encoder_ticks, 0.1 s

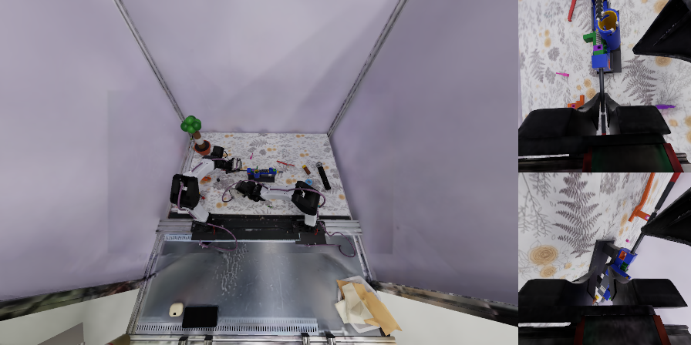R joints 68 107 68 -17 28 -54, 258 53 81, 64 29 -72, 66 28 70, 24. L joints -11 95 64 -33 47 75, 343 137 106, 14 -78 -61, -97 2 -25, 9. Camera -175 -4 972, 50 0 -87, 1 -100 0
2822,3266,2827,1855,2372,1430,24,1920,3131,2772,1674,2588,2905,9

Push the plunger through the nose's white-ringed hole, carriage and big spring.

2822,3266,2827,1855,2372,1430,23,1916,3134,2773,1677,2592,2903,0
